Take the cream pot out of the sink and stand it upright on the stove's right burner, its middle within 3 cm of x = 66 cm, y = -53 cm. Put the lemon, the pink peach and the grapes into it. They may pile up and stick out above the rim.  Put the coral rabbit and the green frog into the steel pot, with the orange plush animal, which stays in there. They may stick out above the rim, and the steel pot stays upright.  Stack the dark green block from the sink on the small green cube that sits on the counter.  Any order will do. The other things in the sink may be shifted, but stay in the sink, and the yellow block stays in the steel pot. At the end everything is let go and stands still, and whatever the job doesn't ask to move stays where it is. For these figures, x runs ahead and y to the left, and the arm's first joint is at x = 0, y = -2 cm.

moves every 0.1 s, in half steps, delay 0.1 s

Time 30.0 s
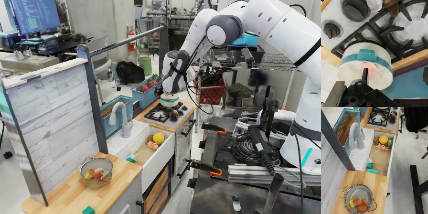C528 R507647566493588547407511466082e562525459

R482518442504516493500
R482518442504516493500
R480518441503516495500
R482520442503516495500
R482520445503514495500
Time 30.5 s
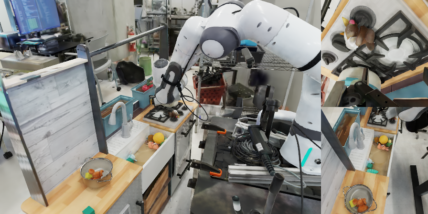C528 R502652549504588548403516479082e552528443

R481520444504514493500
R479520443503514495500
R479520443503514495500
R478522445503512495500
R478526445503512495500
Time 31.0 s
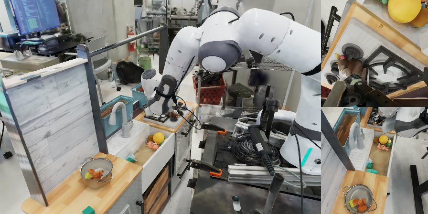C528 R498659533514586548403521492082e546533430

R476526444503512495500
R485516469502508496500
R487514477502508496500
R491518479502510496500
R485524469500510496500
